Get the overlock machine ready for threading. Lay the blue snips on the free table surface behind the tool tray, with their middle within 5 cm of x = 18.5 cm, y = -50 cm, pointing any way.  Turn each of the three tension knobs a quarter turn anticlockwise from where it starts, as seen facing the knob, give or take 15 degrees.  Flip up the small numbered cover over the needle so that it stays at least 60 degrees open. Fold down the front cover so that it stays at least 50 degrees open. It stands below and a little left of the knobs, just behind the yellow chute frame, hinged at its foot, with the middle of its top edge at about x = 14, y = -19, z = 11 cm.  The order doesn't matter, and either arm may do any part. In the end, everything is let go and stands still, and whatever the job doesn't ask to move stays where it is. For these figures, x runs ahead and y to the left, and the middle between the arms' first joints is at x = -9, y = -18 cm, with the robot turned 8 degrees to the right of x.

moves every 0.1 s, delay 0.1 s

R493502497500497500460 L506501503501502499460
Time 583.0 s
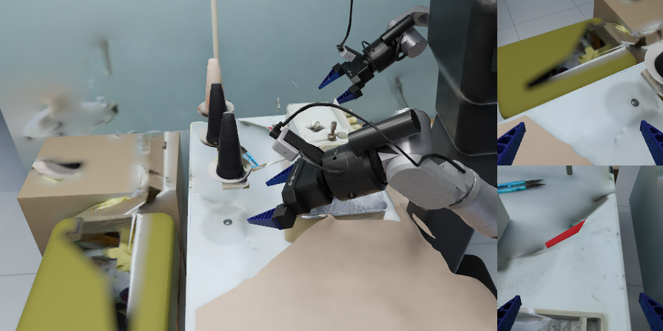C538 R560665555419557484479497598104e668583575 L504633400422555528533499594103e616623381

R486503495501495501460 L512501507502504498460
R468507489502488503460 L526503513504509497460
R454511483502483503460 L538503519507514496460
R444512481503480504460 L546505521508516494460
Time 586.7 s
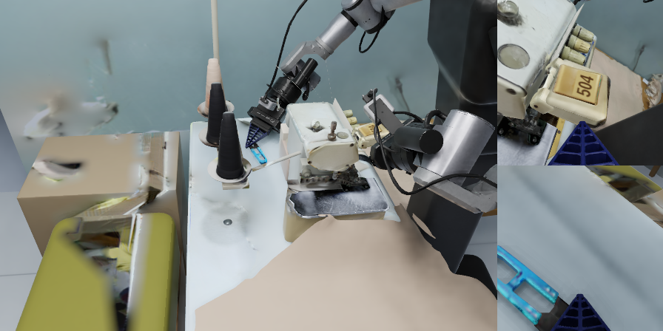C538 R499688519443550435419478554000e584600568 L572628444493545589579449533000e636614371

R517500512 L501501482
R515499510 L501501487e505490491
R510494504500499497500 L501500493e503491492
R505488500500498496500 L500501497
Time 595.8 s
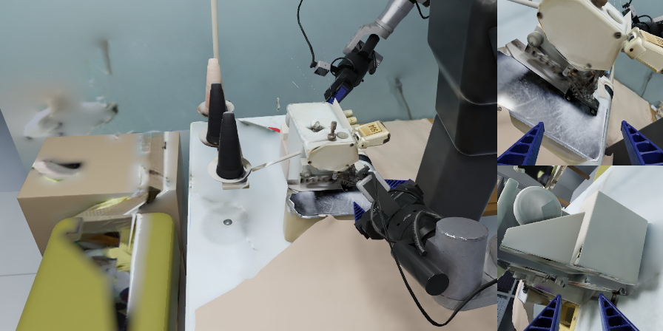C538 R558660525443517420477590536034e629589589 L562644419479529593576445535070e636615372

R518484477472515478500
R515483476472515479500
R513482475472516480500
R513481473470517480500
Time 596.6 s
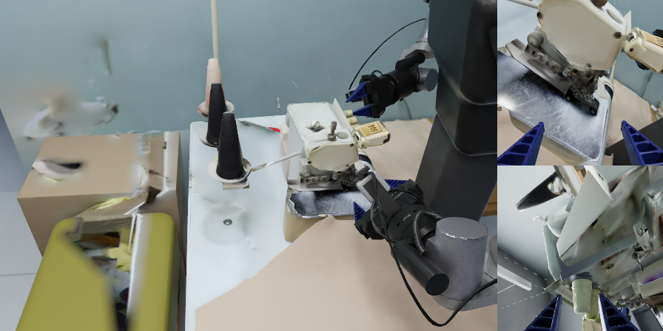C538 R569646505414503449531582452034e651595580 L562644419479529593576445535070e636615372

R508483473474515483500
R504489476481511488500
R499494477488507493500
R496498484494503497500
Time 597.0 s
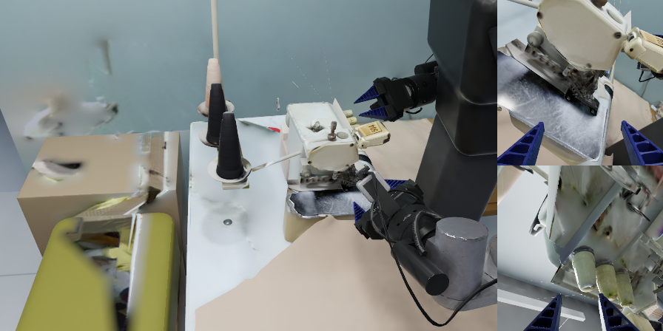C538 R570641496408507462534560428034e661598571 L562644419479529593576445535070e636615372

R497499490
R498501496
R499501498
hold
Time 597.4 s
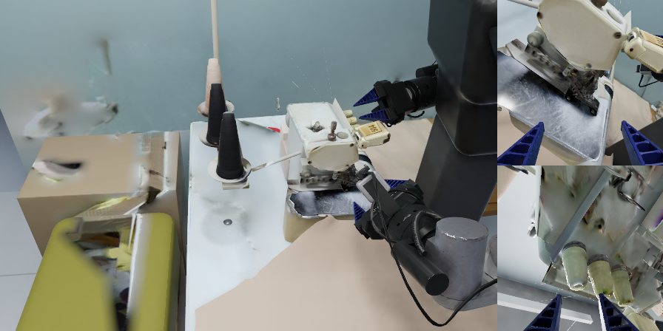C538 R569641493407507463534557425034e663601568 L562644419479529593576445535070e636615372

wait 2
R497500498
R494500498
R488501499
R484501499
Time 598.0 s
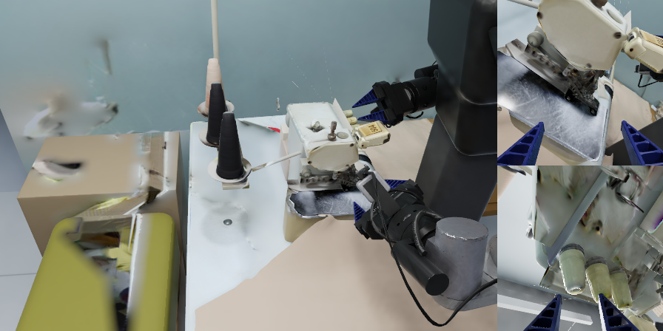C538 R567642492408507463535557425034e662602567 L562644419479529593576445535070e636615372

R487501500
R492502500
R496502500500500500481
R498500500500500500481
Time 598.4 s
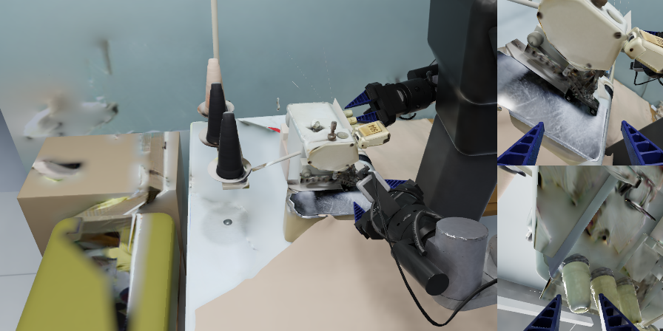C538 R564642491407507463534557425030e661604566 L562644419479529593576445535070e636615372

R499500500500500500490
R500501499500500499493
R500501499500500499493
R500501499500500499493
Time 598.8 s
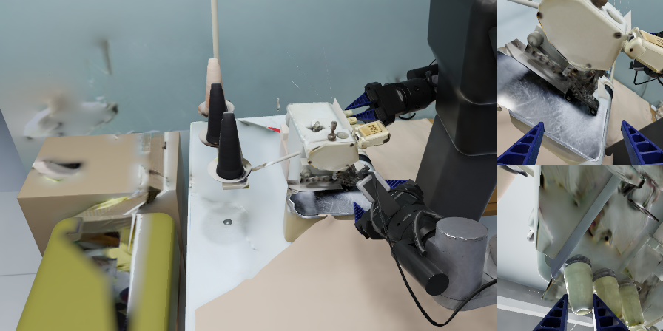C538 R563642492407507463534557425023e661604566 L562644419479529593576445535070e636615372

R500501499505500501490
R500501499509499503490
R500500500517498506490
R500500500524498509490
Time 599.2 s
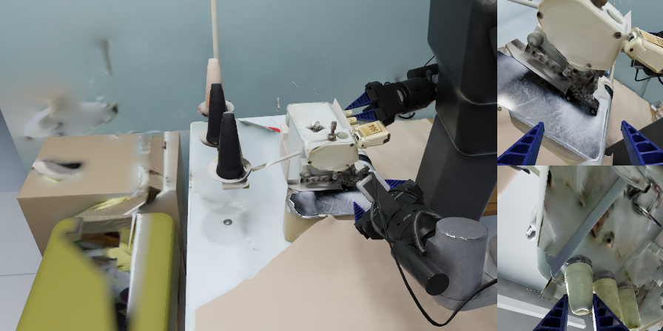C538 R563642492407508463532569435023e663604565 L562644419479529593576445535070e636615372

R500500500526498510490
R500500500526498510490
R500499501526498510490
R500499501526498510490
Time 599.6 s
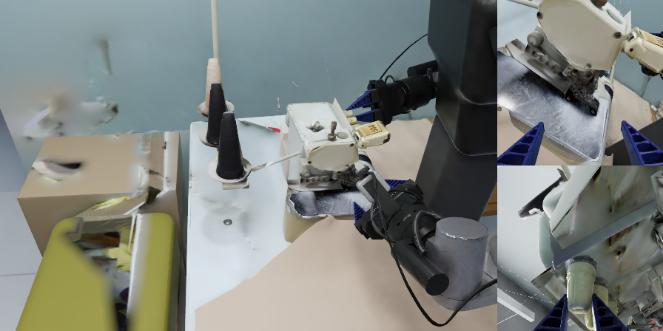C538 R563642491407508463522591464022e666602563 L562644419479529593576445535070e636615372

R499499501527498510490
R499499501527498510490
R499498501526498510490
R499498501526498510490
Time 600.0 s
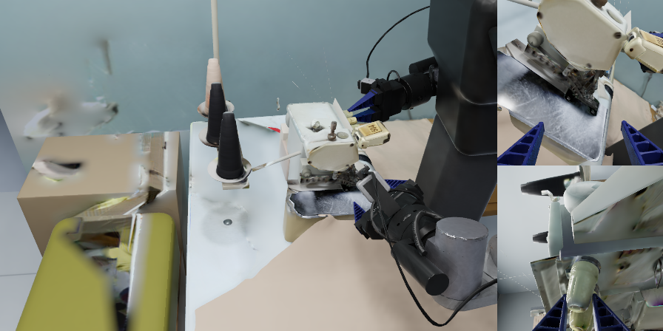C538 R564642491408509463508600503024e671601559 L562644419479529593576445535070e636615372

R499498501527498510490
R499498501526497511490
R498498501526497511490
R498497501526498511490
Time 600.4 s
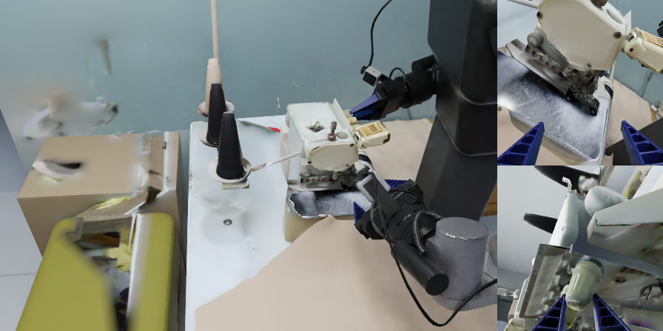C538 R564643491408510462492591542025e675599554 L562644419479529593576445535070e636615372

R498497501519499508490
R498497501512499505490
R498496501506500503514
R499496501502500502509
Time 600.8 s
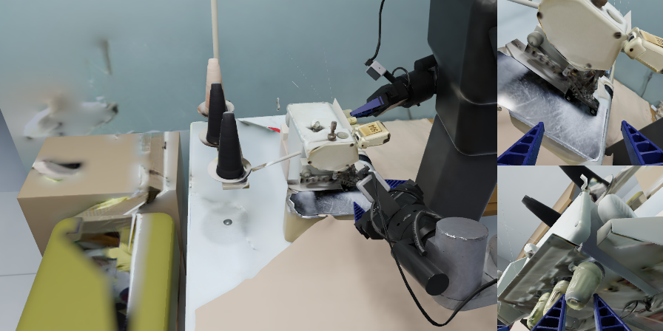C538 R564643491408511462483577562026e678598551 L562644419479529593576445535070e636615372

R502496501500500501505
R506498501
R511496499491500496500
R515494497483500492500
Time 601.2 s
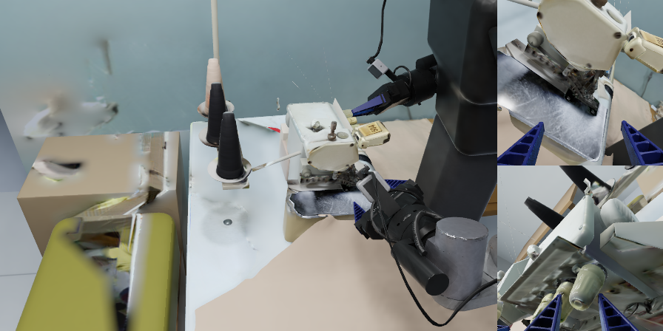C538 R566641492408510462484580559034e678597552 L562644419479529593576445535070e636615372

R512496494473501488500
R508498492464501484500
R504500491462500483500
R502500491462500483500
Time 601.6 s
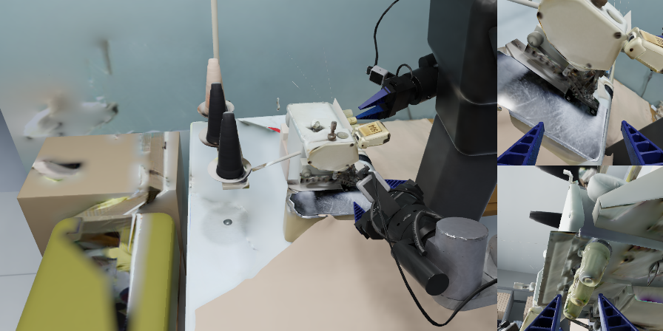C538 R569640490409511460503598521034e675595558 L562644419479529593576445535070e636615372

R501500490462501483500
R501501489462501483500
R502501490463500484500e473513517
R502501491465500485500e473512515
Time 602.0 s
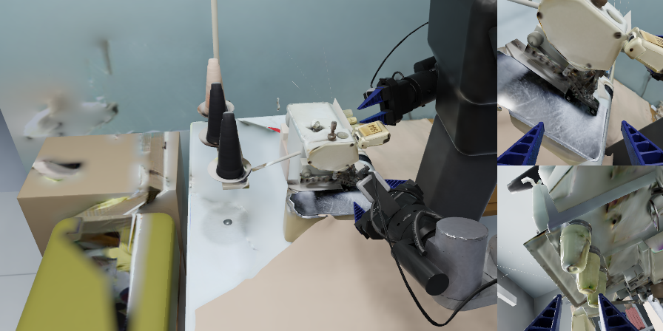C538 R570640486411510455528589464034e667599565 L562644419479529593576445535070e636615372

R501501492475500489500
R501501494484499493500
R501500498493500497500
hold
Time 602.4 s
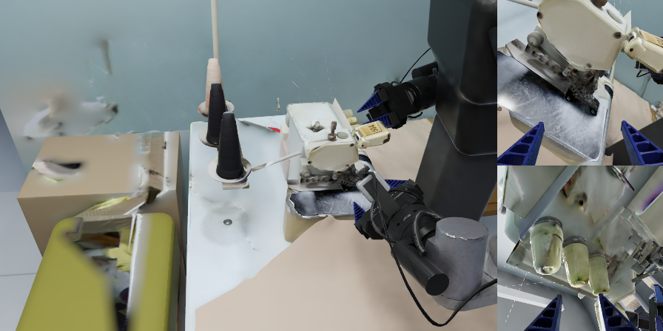C538 R570640483412507452539567438034e660603569 L562644419479529593576445535070e636615372

hold
hold
hold
R497501500
R494503500
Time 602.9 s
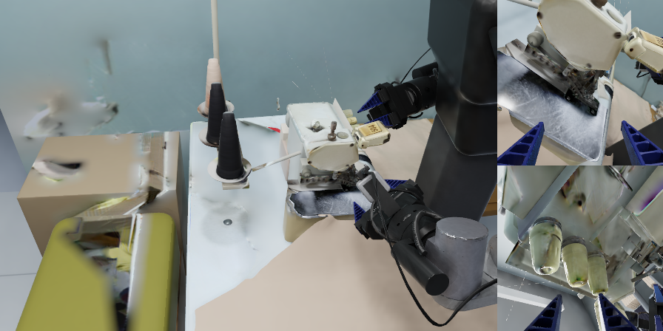C538 R570640483412507453539567437034e659603569 L562644419479529593576445535070e636615372

R490504500
R486505500
R488504500
R492502500
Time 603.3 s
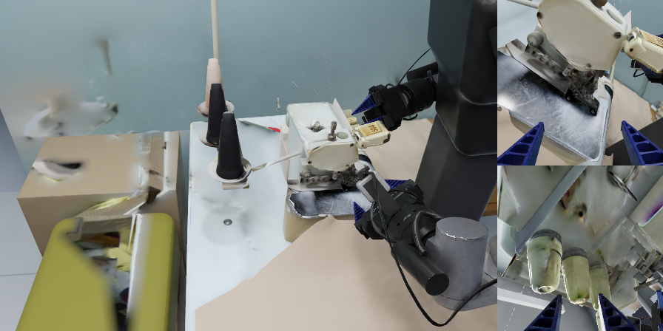C538 R566642483412507453539567437034e658605568 L562644419479529593576445535070e636615372

R496501500500499500482
R498500500500499500482
R500501501500500500490
R500501501500500500493
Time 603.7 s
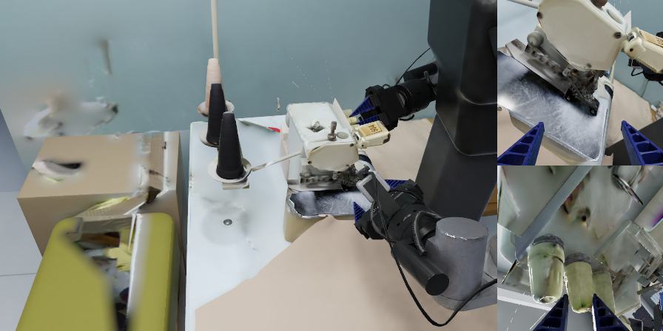C538 R565642483412507452540567437023e657606568 L562644419479529593576445535070e636615372

R500501501500500500493
R500501500501500500493
R500501500505500502490
R500501501508499504490
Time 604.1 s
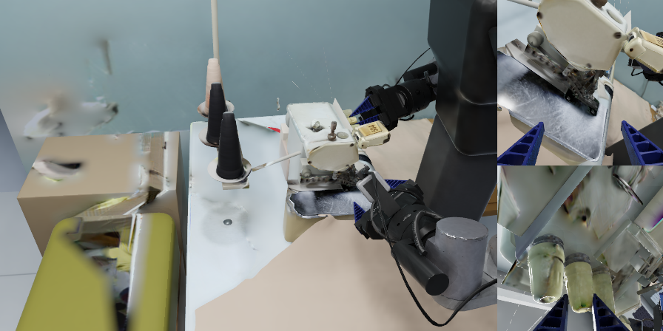C538 R565642483412507452539568438023e657606568 L562644419479529593576445535070e636615372

R500501501515499507490
R500501500521498511490
R500500501522498511490
R500500501523498511504
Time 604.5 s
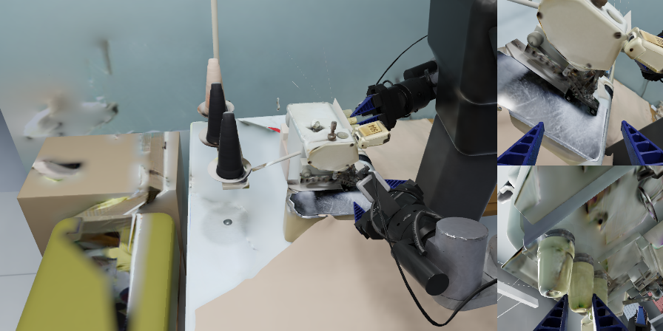C538 R565642483413507452531585457022e660605567 L562644419479529593576445535070e636615372

R500499501523499512500
R499499501522498512490
R499499500522498512490
R499499500523498512490
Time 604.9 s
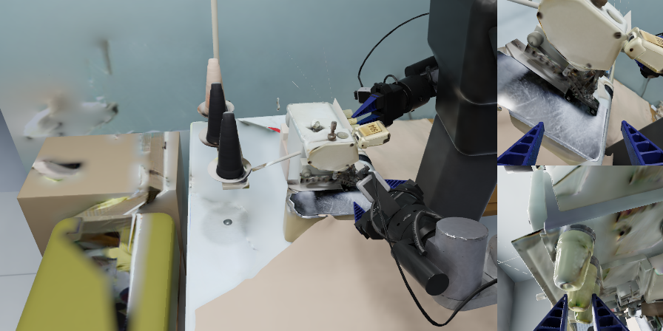C538 R565642483413508452515598490023e664603564 L562644419479529593576445535070e636615372

R499499500523498512490
R499498500522498512490
R499498500522498512490
R499499500523498512490
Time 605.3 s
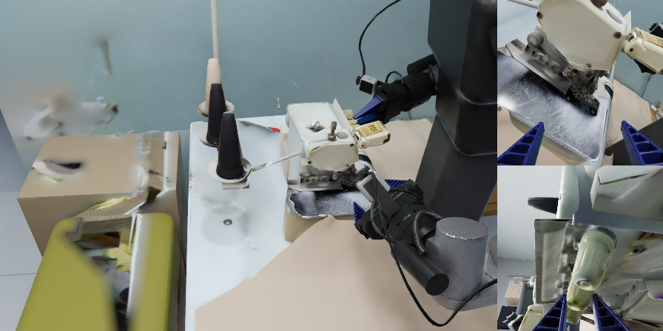C538 R565642483413509452495596528024e669602560 L562644419479529593576445535070e636615372

R499499500523498513490
R499498500523498513490
R499498500522498512490
R498498501522498512490
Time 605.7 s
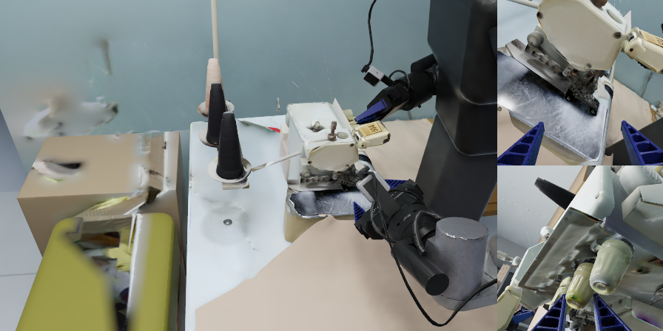C538 R565642483413510452477578558025e673601556 L562644419479529593576445535070e636615372

R498498500516499509490
R498498500510499506490
R499497500506500503514
R499497500502500501508
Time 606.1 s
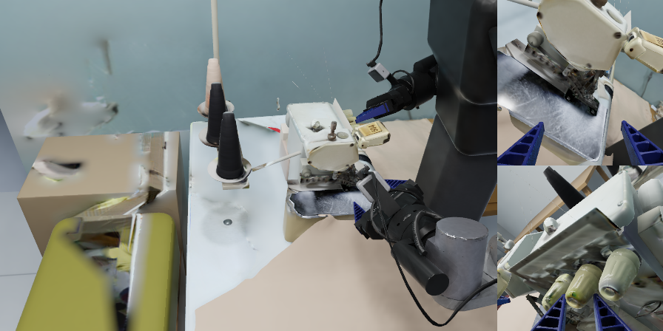C538 R565643483413510452469565569027e674601553 L562644419479529593576445535070e636615372

R502496500499500501505
R506497500
R512496499492500494500
R516495497484500489500
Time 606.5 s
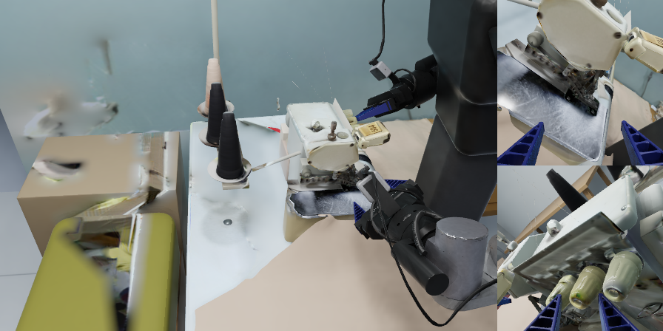C538 R567641483413510452470567568034e675600554 L562644419479529593576445535070e636615372

R511495494473500484500
R506497492465500480500
R502497490464499479500
R501499489464499478500
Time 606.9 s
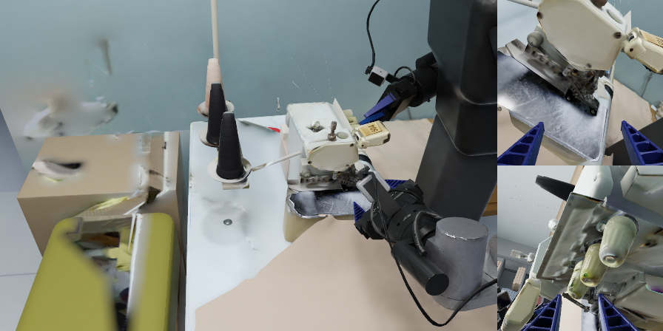C538 R571640481415511448492594533034e671598562 L562644419479529593576445535070e636615372

R500499489463499478500
R500500490463499478500
R501500490465499479500
R501500490466499480500
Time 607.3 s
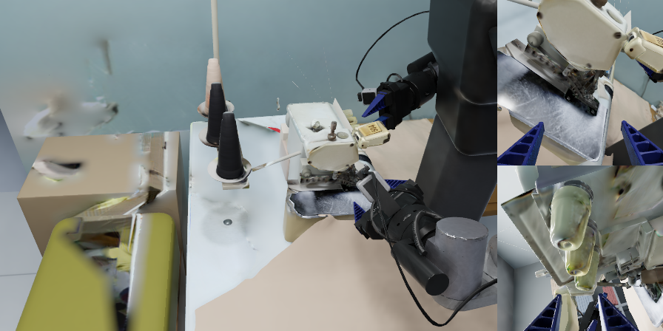C538 R571640477419509442526594478034e659602570 L562644419479529593576445535070e636615372

R501500492476499486500
R501500494486499492500
R501500497493500496500
hold
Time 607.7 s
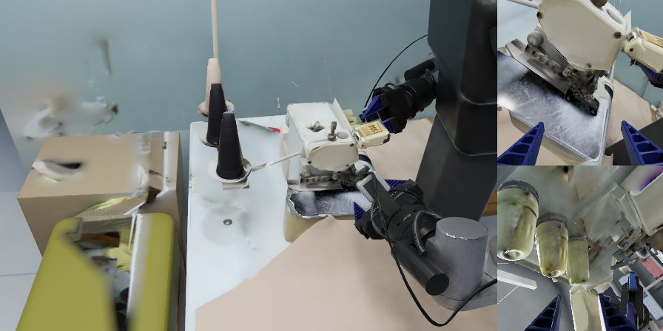C538 R571640475421505439543576451034e652605572 L562644419479529593576445535070e636615372

hold
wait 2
R497500500
R494501500
R489503499
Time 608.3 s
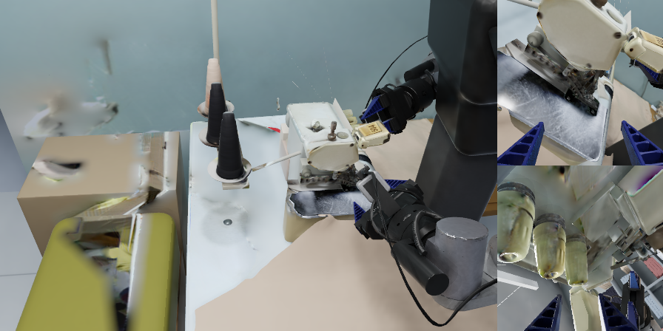C538 R570640475421505439543575450034e651606572 L562644419479529593576445535070e636615372

R486505499
R488504500
R492503500
R496501500500500500481
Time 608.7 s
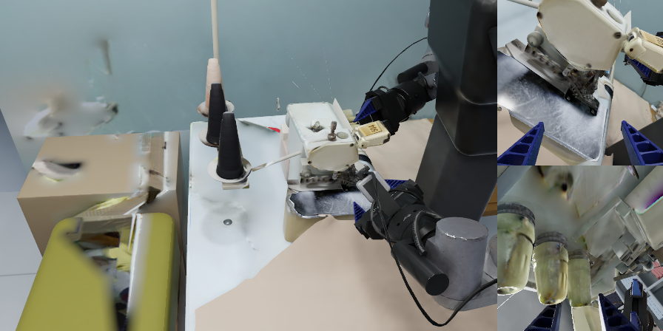C538 R566642474421505439543575450034e649608571 L562644419479529593576445535070e636615372

R498500500500500500481
R499500500500500500490
R500501500501499500493
R500501500501499500493
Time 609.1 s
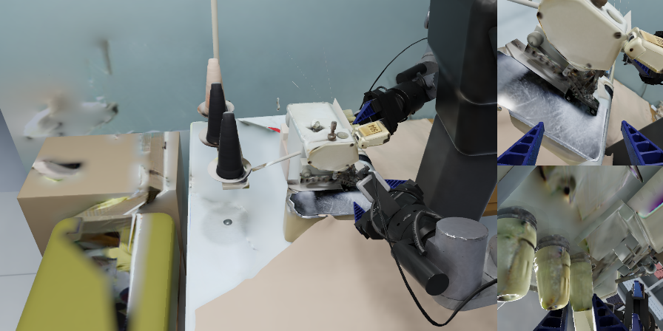C538 R565642474421505439543575450022e648608571 L562644419479529593576445535070e636615372

R500501500500500500493
R500500500504500503490
R500500500508499506490
R500500500516499511490
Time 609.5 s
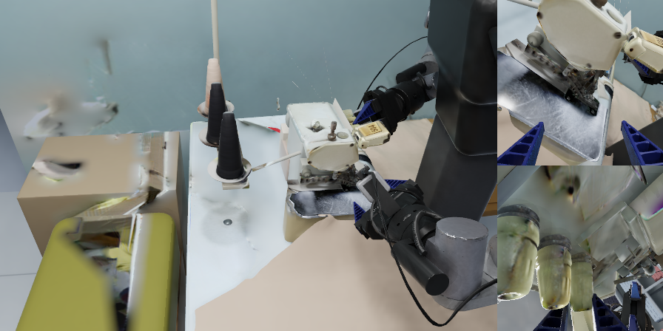C538 R565642474421505439541579453022e649608571 L562644419479529593576445535070e636615372

R500500500522499515504
R500500500522499516500
R500499500523498517490
R500499500523498517490
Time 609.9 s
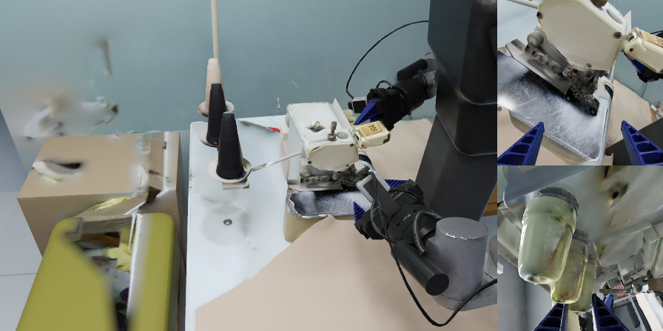C538 R565642474421506439522596481022e653607569 L562644419479529593576445535070e636615372

R500499501523498517490
R500499501523498518490
R500499501523499518490
R499499501517499513490
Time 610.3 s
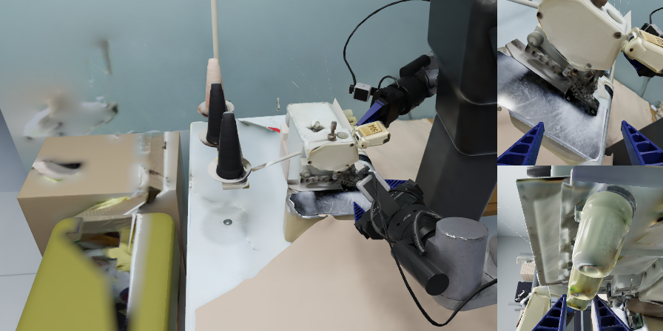C538 R566642474421507439496599516025e658606567 L562644419479529593576445535070e636615372

R499499501511500508490
R499499501506500504514
R499498501502500502509
R499498501496500498505
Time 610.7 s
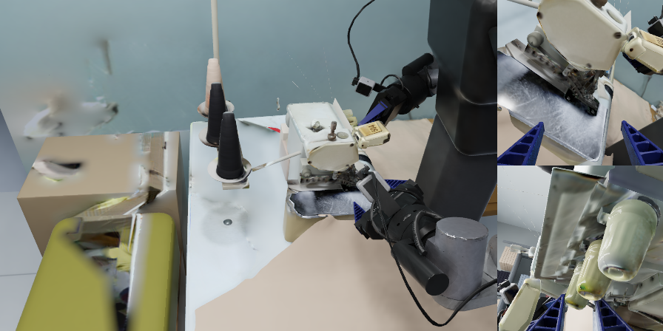C538 R566642474421507439486595529031e660606565 L562644419479529593576445535070e636615372

R500499500492501495500
R500500500478502484500
R500500499464502474500
R500501499460502471500
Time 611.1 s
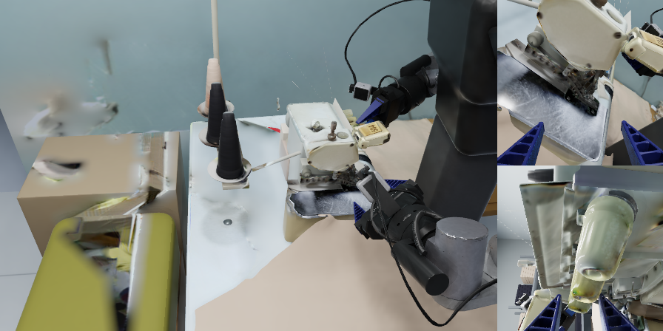C538 R565642474421506439510599496034e656607567 L562644419479529593576445535070e636615372

R501502499458502469500
R501501499469501477500
R501501499480501486500
R501500500490501493481
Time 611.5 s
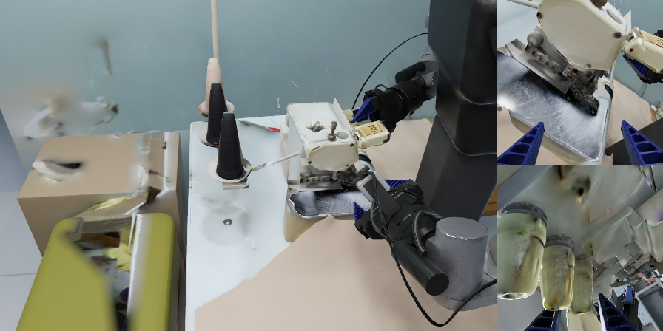C538 R565642474421505439540579455034e649608571 L562644419479529593576445535070e636615372

R502501500498500498481
R501499500500500500490
R501500500501499500493
R501500500501499500493
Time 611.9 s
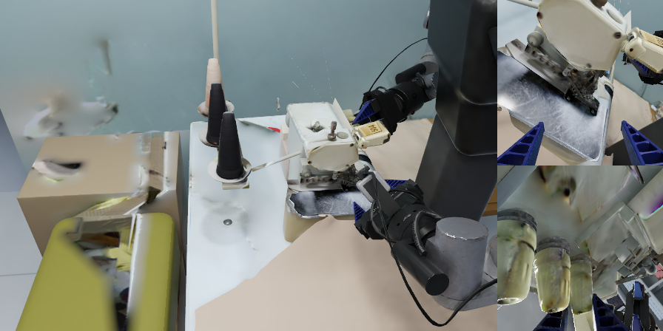C538 R565642474421505439543575450023e648608571 L562644419479529593576445535070e636615372

R501500500500500500493
R501500500504500503490
R501500500508499506490
R501500500515499511490
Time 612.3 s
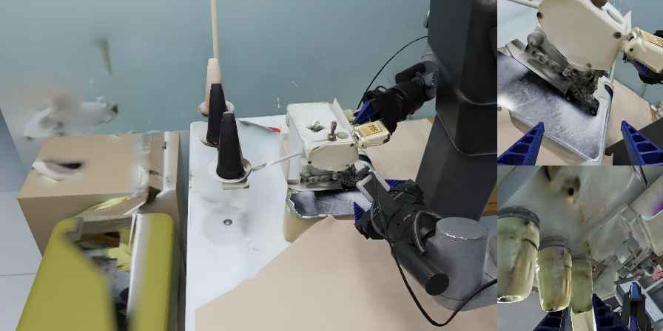C538 R565642474421505439540580455022e649608571 L562644419479529593576445535070e636615372

R501500500521499516490
R500500500523499517504
R499500500524498517500
R499499500523498517500
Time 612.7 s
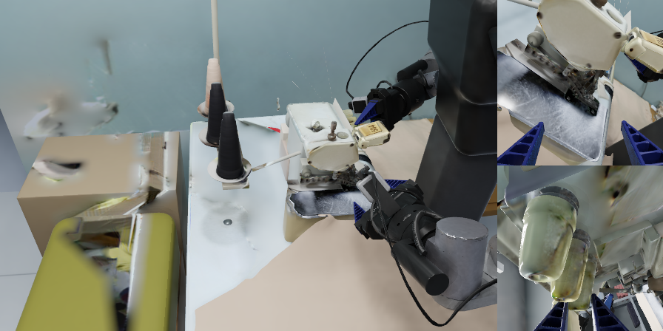C538 R566642474421505439521596482022e653607569 L562644419479529593576445535070e636615372

R499499500523499517490
R499499501523499517490
R499499501523498517490
R498499501517499512490
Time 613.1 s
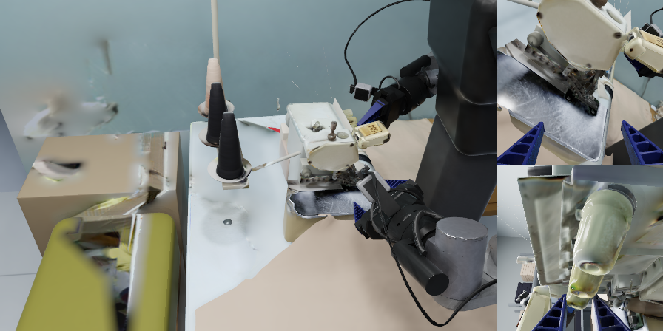C538 R566642474421507438492598520025e658606566 L562644419479529593576445535070e636615372

R498499501511500508490
R498499501506500505514
R498499501502500502509
R511495502500500501505
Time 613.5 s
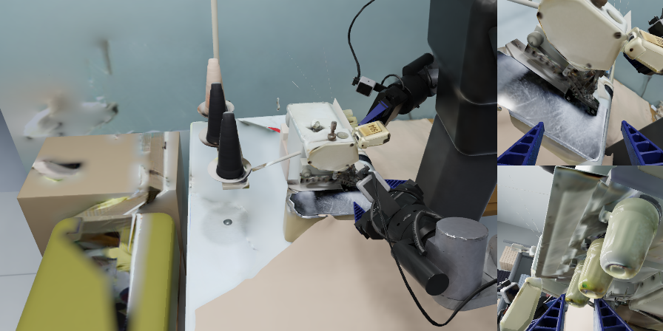C538 R566642474421507439486595529034e661605565 L562644419479529593576445535070e636615372

R523490502
R517494501
R505497500
R499499501
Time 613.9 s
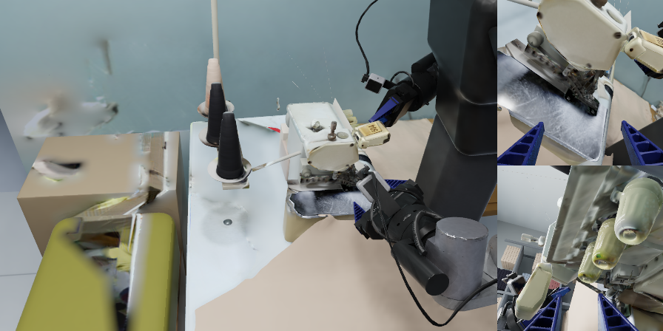C538 R572640475421507439486595529034e664602566 L562644419479529593576445535070e636615372

hold
hold
R499506504500497496467
R498512507499495491467
R496524513497490484481
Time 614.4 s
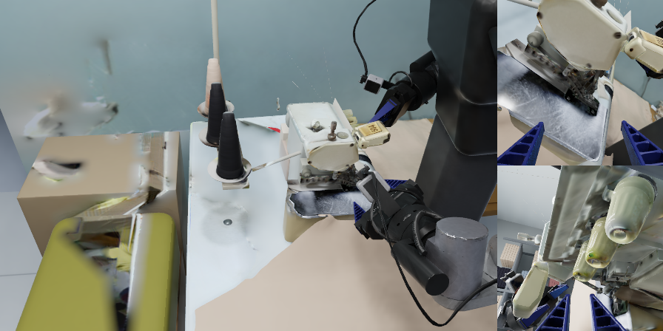C538 R572642476423510437490595528010e660601569 L562644419479529593576445535070e636615372

R495533517495485478500
R490539518498487483500
R486539516499492490500
R484536509500496495500
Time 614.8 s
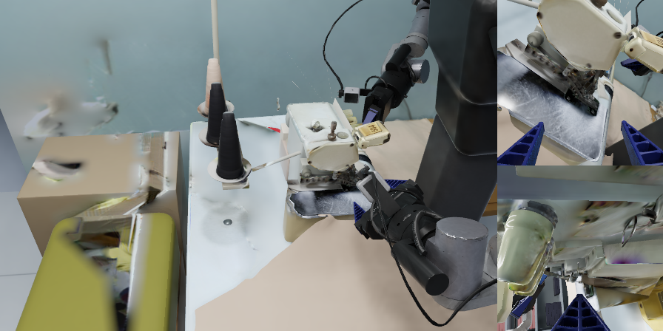C538 R569655482439524424511597522000e639598583 L562644419479529593576445535070e636615372

R481532505
R483518495
R486509491
R494503490
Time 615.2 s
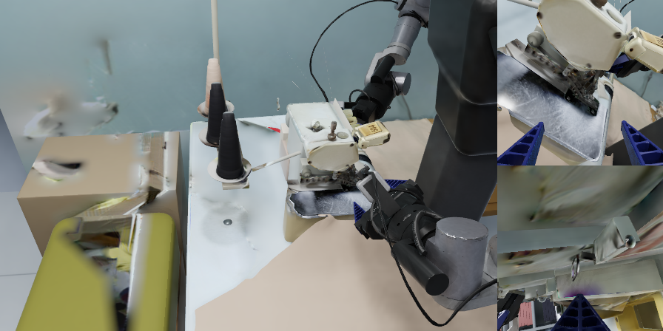C538 R563666483442526423513596523000e628602582 L562644419479529593576445535070e636615372

R499501493
R507500497
R513499499
R520500500
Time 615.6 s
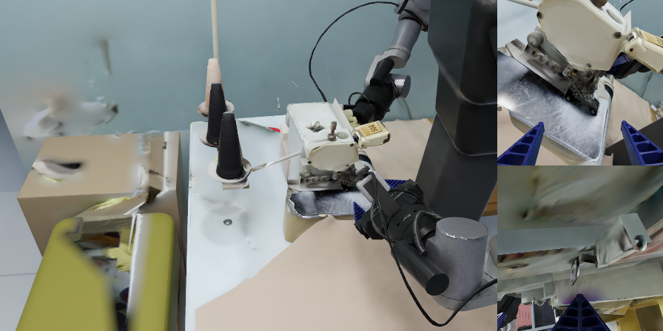C538 R563666481441526423513596523000e628603581 L562644419479529593576445535070e636615372

R522501500
R523504500
R523506500
R522510500
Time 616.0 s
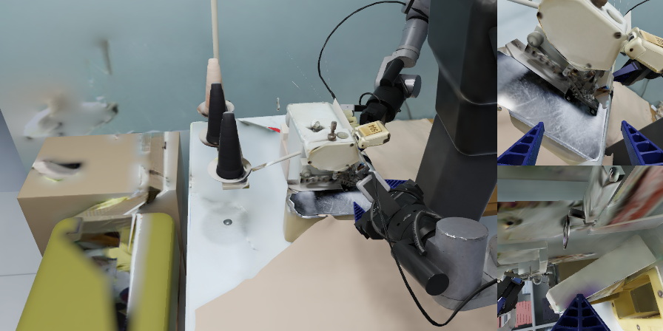C538 R572667482441526423512596523000e634602581 L562644419479529593576445535070e636615372

R520512500
R518513500
R516514500
R511511502
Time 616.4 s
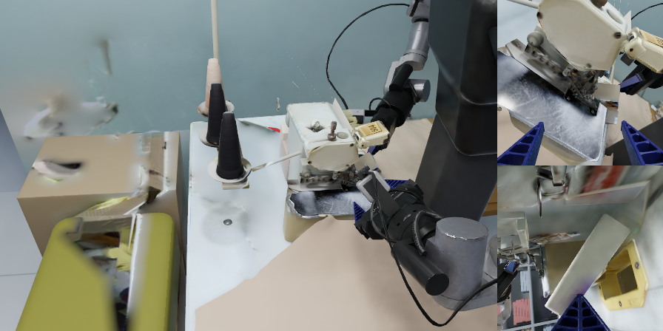C538 R579672482442526423513596523000e637603580 L562644419479529593576445535070e636615372

R507508504
R502500513
R499494521
R496483527500500500540
